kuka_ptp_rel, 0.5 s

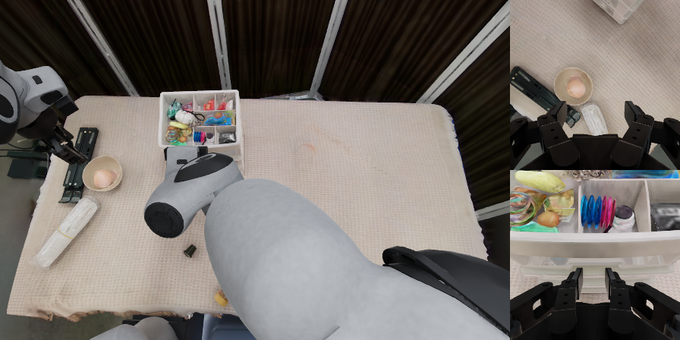R joints 61 16 -19 -128 -80 160 69, 470 145 151, 65 4 -76, 6 -100 0, 28. L joints 36 -14 -16 -135 -4 122 26, 439 408 287, 0 0 -100, -74 -67 0, 68. Camera 176 -26 847, 37 3 -93, 4 -100 -1

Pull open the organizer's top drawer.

R: PTP_REL {A1 -0.09, A2 0.01, A3 0.04, A4 -0.02, A5 -0.38, A6 0.13, A7 0.01}
R: GRIP(54.7)
L: GRIP(68.1)
